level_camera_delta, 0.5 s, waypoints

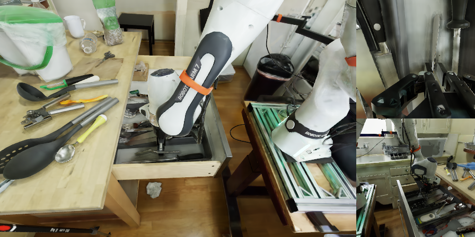R -40 587 330, -3 98 -19, 6 -18 -98, 16. Camera 419, 4 75 66, 100 -5 0

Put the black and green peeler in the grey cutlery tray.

R494317504501487516499
